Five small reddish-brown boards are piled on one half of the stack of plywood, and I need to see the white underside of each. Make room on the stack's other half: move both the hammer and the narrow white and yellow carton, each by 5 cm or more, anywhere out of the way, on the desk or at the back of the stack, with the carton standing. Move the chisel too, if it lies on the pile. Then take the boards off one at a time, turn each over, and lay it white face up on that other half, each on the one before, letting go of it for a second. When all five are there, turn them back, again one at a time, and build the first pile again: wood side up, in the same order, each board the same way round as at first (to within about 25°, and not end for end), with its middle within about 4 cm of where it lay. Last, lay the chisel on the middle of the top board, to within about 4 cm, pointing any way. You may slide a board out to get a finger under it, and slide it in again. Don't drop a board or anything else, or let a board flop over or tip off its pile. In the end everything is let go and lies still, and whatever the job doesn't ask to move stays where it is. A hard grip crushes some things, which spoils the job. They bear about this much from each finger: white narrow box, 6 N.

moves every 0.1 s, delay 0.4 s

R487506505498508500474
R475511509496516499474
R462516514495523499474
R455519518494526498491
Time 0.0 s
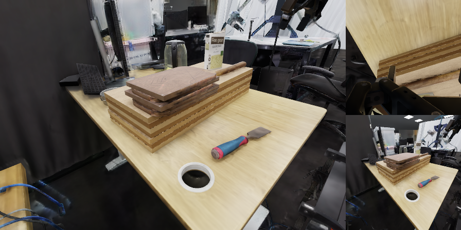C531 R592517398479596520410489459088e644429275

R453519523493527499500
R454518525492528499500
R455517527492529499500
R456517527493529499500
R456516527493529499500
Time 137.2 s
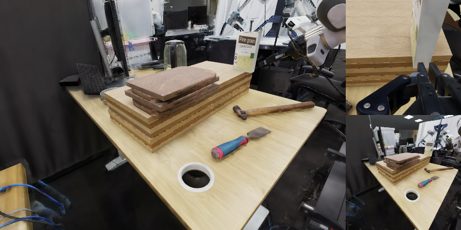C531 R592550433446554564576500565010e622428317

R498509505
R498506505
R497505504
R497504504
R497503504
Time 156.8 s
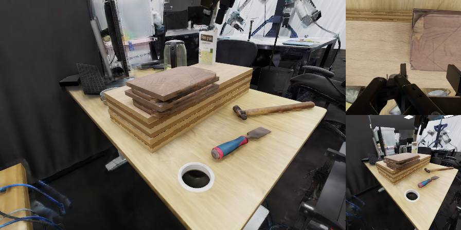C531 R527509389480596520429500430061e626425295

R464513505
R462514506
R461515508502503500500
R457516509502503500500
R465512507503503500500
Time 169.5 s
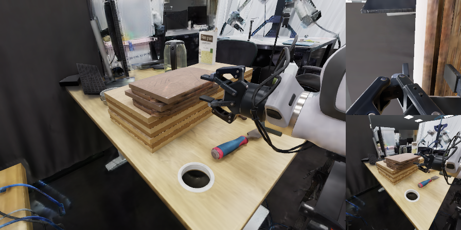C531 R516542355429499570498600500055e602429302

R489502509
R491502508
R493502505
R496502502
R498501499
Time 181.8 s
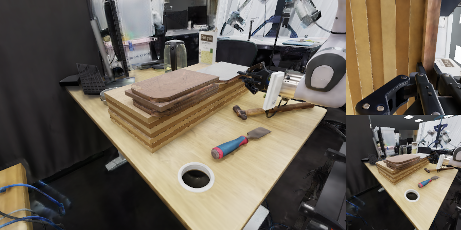C531 R567558427431499573501400500015e601445340

R501501497
R501499497
R500499497
R500499497
R500500497
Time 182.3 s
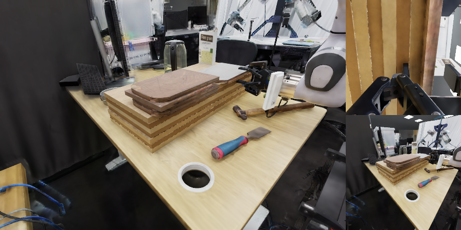C531 R567558427431500573500400500055e601445340

R500500497
R500500497
R507500491
R513499484
R517496478500498499500
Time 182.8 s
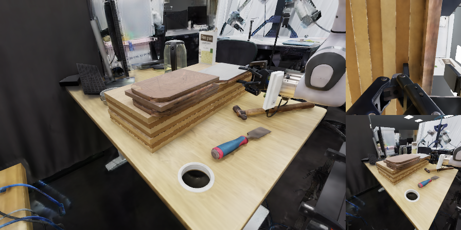C531 R567558427431500573500400500055e601444340

R518491475500497499500
R509479474499494495500
R499468474498491491500
R487456474496488486500
R477444473496486483500
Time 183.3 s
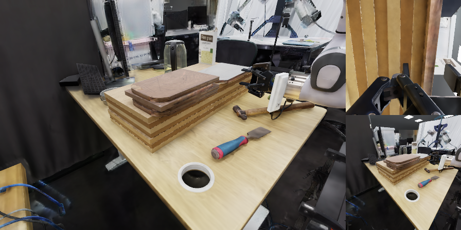C531 R570559423431502572498400502055e603442338

R470437471496484482500
R467435470496484483500
R467439471495484484500
R465446472494484483500
R462454476494483482500
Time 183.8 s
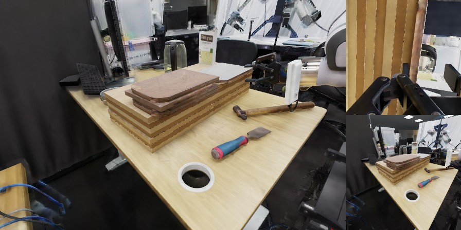C531 R568551414424520561479402506055e617432322

R458458482495484481500
R454464488495484481500
R450469490496485481500
R448476492496485481500
R446481493497485480500
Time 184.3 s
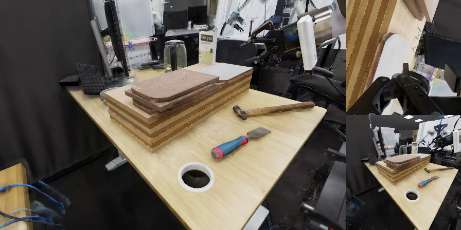C531 R559533403420541544456410503055e638426297

R458489497496490486500
R457495500497491486500
R456502502497490484500
R462507504496492486500
R455511505496491485500
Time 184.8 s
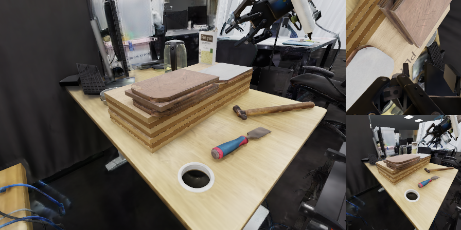C531 R543518396427563525433427489055e640426291

R450514506496489483500
R455515507495491485500
R450517508496491484500
R448520509497490483500
R453521508497492484500
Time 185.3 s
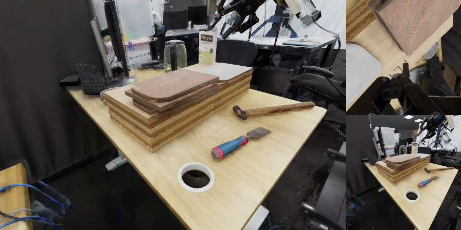C531 R532514393435574519424440475055e635425292

R449524509498491484500
R448527509499491484500
R451527509499492485500
R448530508500492485500
R446532508500491484500
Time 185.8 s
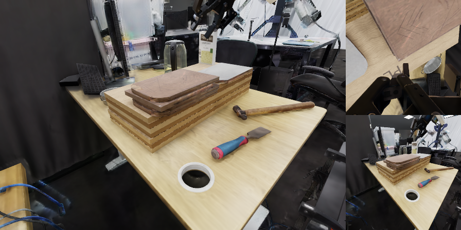C531 R518514394448584514419456461055e624425299

R447533506500492485500
R445535506501492485500
R445538506503491484500
R448538506503492485500
R449543505503493486500
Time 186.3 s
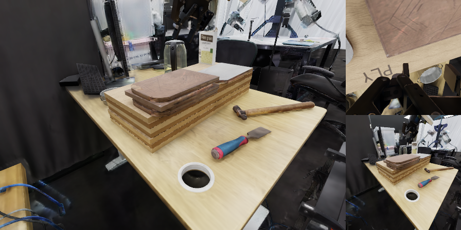C531 R504518396460590515420473446055e612428307

R451546505504493486500
R461543504503496488500
R470546503502498491506
R479546503501500493506
R486542503500502494506
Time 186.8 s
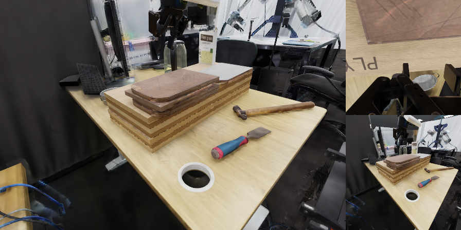C531 R489525397471594518427490433055e599433315

R489540503500503496500
R491537501500504496500
R492536500499504497500
R493535499499504497500
R494532498499504497500
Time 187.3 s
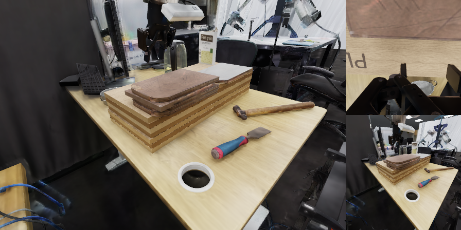C531 R481534397475595521431498428061e590438319

R496532498499504497500
R497533497498504496500
R497534496498504496500
R497534497498504496500
R496531497499504497500
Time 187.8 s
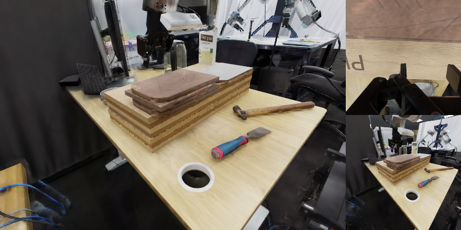C531 R480538398475594522431498427061e588439320

R497529497499504497500
R497526496498504497500e489510508
R498525496498504496500
R497524496498504497500
R497524496497504497500
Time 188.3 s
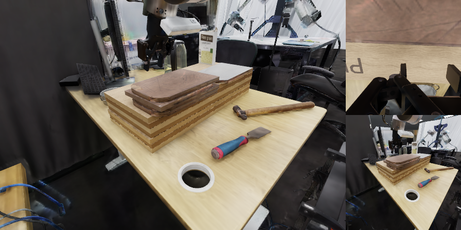C531 R480541398475594522431499427061e587440320

R497522497497503497500
R497516499498502498500
R497507501
R497499503
R498495503
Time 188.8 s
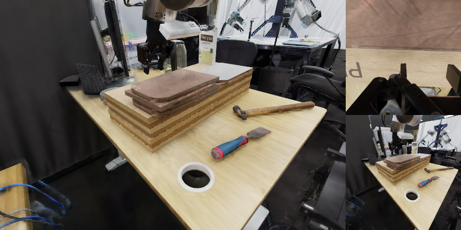C531 R480545397476595522430499429061e586441321

R499495501
R500497500
hold
R501501498
R502501498
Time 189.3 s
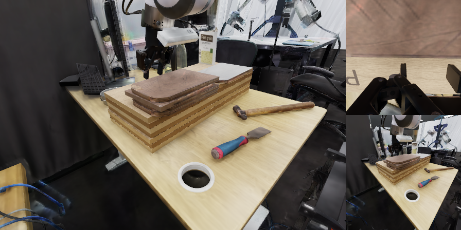C531 R479548398478595522429499430061e584443323

R502501499
R502501499
R502501499
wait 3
R503502497
R505502495
R507502493
R508501492
R509499490
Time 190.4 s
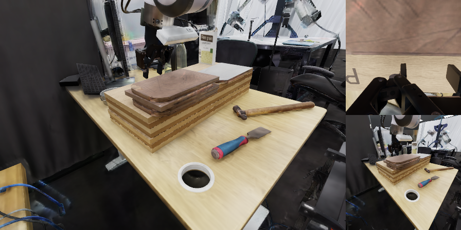C531 R479547398478595521429499430061e584443323

R510497489
R511495487
R511494487
R511493487
R512495486
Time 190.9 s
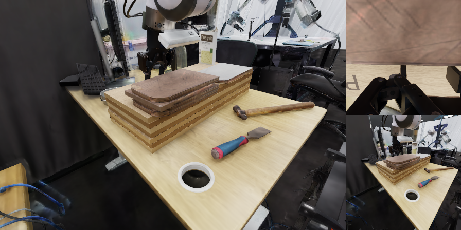C531 R481550396479596521429500430061e585442322

R513495485
R513497485
R512497486
R510498487
R509498489
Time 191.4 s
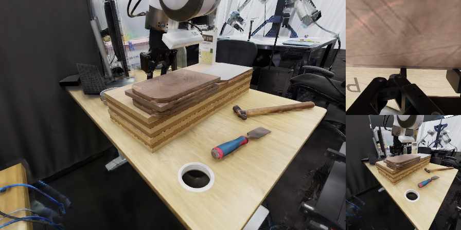C531 R483550395478595521429500429061e586441321

R508499490
R507499490
R507499490
R507499491
R505500493
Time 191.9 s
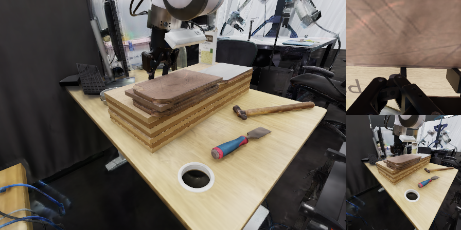C531 R484549393478595522429499429061e588439320

R504501496
R502501499
hold
R500502502
R499502502
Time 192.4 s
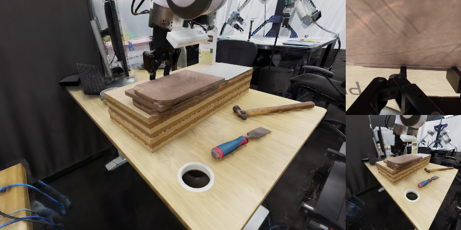C531 R486548391478595522429499429061e589438319

R499502502
R499502502
R499502502
R499502502
R499502502
